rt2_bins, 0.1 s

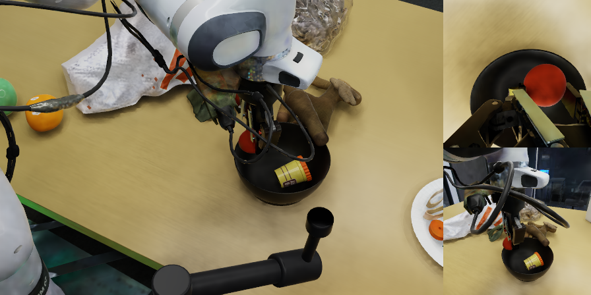R 394 -211 117, 1 -1 -100, 66 75 0, 40. Camera -214 -512 863, 56 34 -75, 52 -86 0

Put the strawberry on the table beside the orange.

0 128 128 128 128 127 127 255
